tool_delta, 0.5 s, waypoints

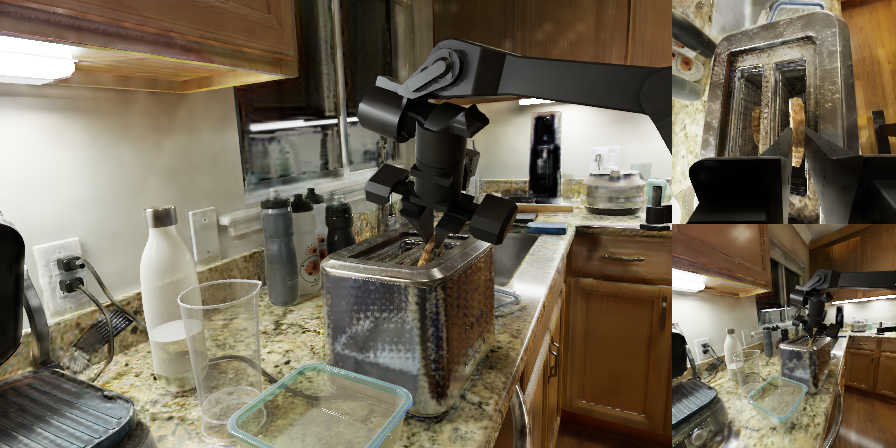R 127 144 587, 5 84 54, 81 28 -52, 9. Camera 355, -1 19 98, 100 6 0

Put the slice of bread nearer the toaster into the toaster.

R499500501500500500510
